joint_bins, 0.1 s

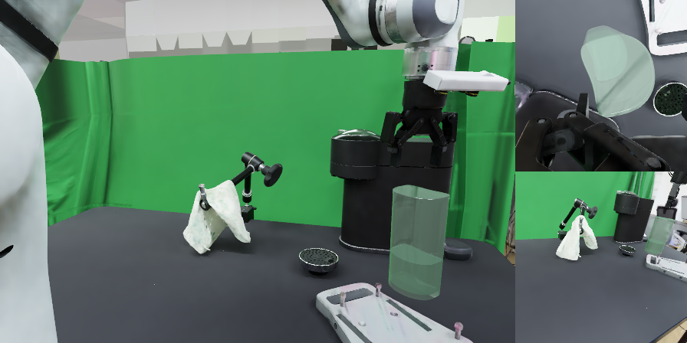R joints -30 26 -1 -91 3 117 -65, 595 -334 263, 3 2 -100, -55 84 0, 83. Camera -127 -261 388, 92 33 -20, 33 -94 0

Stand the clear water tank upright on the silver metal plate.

129 131 129 130 128 129 127 255
